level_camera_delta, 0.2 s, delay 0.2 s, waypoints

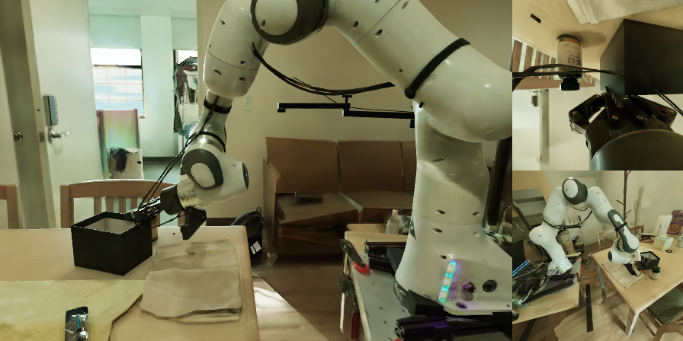R -338 324 868, -92 37 13, -14 0 -99, 9. Camera 434, 0 22 98, 100 -2 0

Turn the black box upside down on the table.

R499506501499500499491
